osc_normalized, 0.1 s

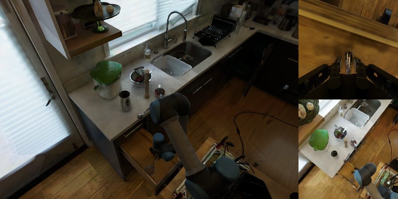R 441 16 -287, 0 0 -100, -95 -31 0, 31. Camera 15 514 1079, 50 -48 -73, -69 -72 0

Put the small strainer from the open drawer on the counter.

[0.000, 0.001, -0.004, 0.000, 0.000, 0.000, 0.27]
